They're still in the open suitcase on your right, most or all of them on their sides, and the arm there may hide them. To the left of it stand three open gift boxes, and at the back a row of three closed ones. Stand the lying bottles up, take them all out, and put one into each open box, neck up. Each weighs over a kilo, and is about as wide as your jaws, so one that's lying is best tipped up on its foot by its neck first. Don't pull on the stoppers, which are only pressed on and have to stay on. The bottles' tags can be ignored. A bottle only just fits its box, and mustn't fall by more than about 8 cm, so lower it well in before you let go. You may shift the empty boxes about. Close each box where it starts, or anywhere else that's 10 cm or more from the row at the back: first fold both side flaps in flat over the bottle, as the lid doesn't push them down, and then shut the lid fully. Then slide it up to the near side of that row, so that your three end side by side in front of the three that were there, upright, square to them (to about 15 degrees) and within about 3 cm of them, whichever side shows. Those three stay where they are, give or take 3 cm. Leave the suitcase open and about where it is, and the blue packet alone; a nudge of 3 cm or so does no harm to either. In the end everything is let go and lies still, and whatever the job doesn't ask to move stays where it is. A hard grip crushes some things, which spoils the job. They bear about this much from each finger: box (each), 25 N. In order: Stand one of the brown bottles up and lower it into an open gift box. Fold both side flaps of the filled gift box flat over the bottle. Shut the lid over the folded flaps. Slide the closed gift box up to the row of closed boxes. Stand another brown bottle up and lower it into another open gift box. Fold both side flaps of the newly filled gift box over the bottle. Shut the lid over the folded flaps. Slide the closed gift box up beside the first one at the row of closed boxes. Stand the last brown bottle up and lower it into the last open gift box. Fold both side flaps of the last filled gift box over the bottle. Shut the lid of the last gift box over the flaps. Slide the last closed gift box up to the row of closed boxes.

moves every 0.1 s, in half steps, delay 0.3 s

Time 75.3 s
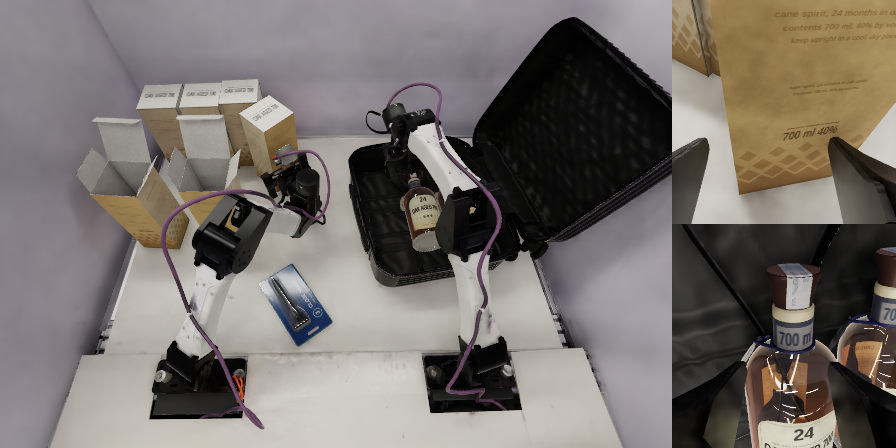C558 R556686406527590535595468508059 L458686419448505585585490552084

L545526470480512503500
L533520476486510502500
L530516480488510502500
L532512482492510501500
L532510482492510501500
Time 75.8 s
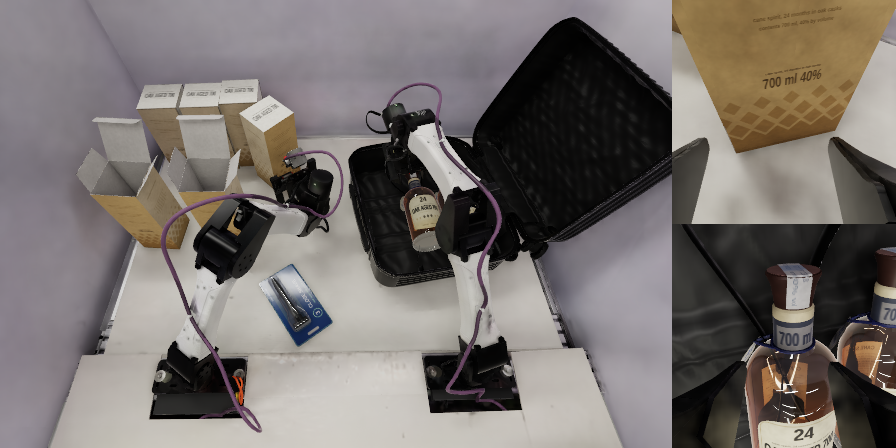C558 R556686406527590535595468508059 L464691416450516585586499551084

L532508484492510501500
L530508484494510501500
L523506489494508501500
L511508494496506501500
L502510498
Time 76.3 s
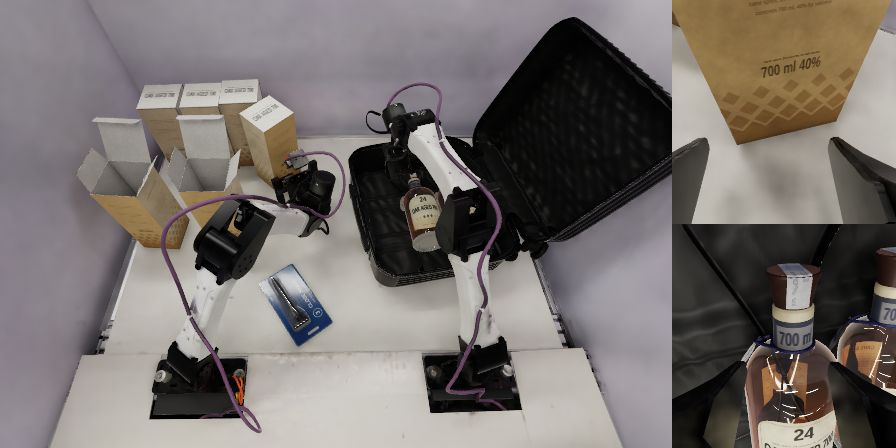C558 R556686406527590535595468508059 L466692414451518585587501550084

L498508500
L496506501
L496506499
L496506499
L496504499
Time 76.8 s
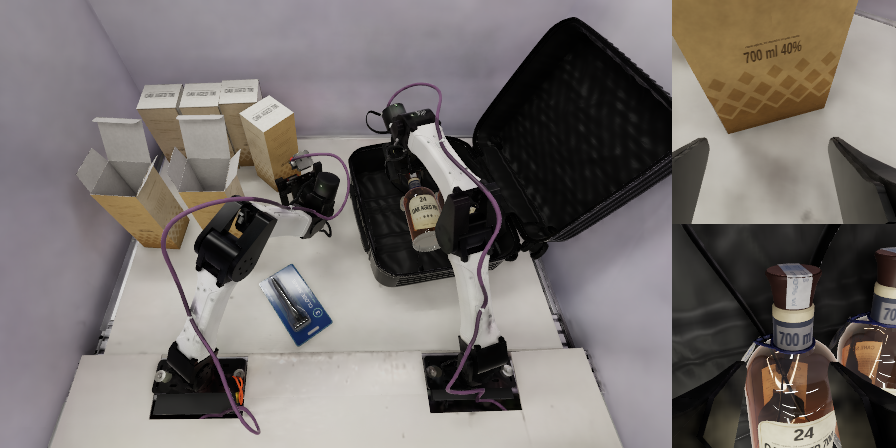C558 R556686406527590535595468508059 L468692413454519586588502547084

L496504499
L498504498
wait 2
L503500508500500500460
L508502515500500500460
L518504530502500500460
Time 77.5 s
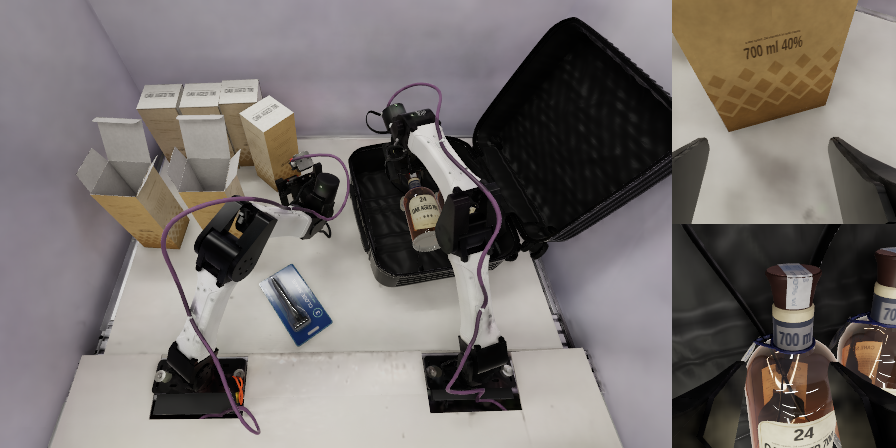C558 R556686406527590535595468508059 L468693413454520586588502547084

L530506543502500500460
L535516552500500502460
L533534550493500505477
L528542547491500507500
L528540545491500507500
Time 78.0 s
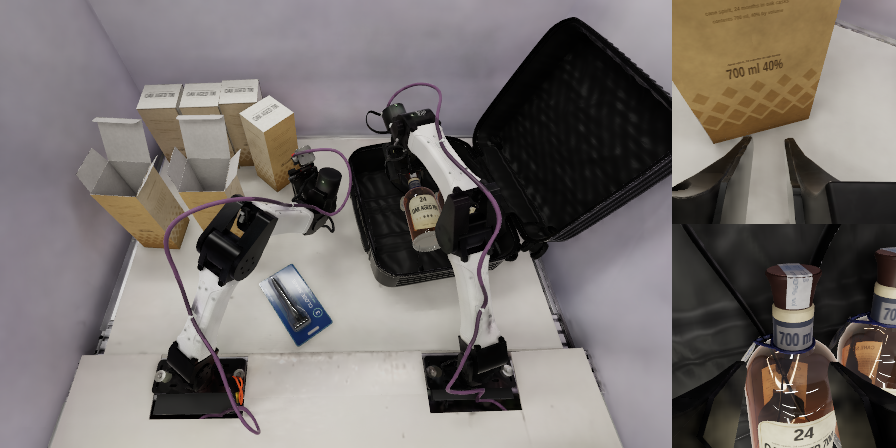C558 R556686406527590535595468508059 L471689417454518587588497547011

L526538545491500507500
L526538547491500507500
L520538548491500507500
L514540545491500507500
L495540543489500507500
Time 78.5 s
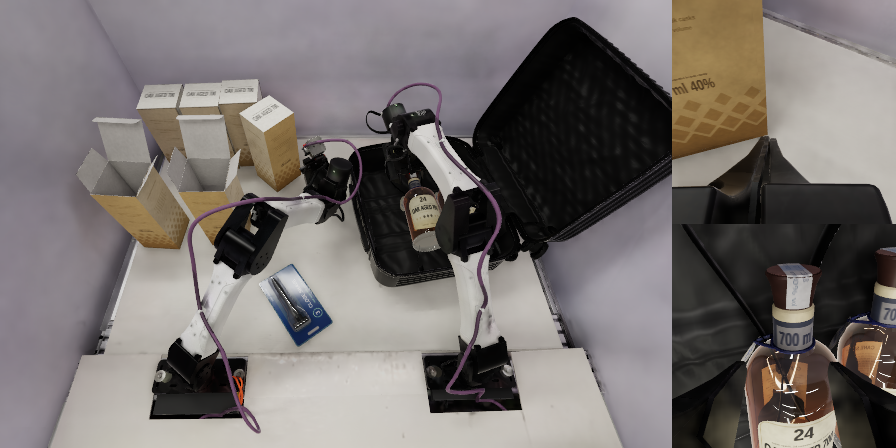C558 R556686406527590535595468508059 L478691426455517587588497547000

L480538545489500507500
L467534545491498507500
L463532543491498507500
L468532534491500509500
L481534523491500509500
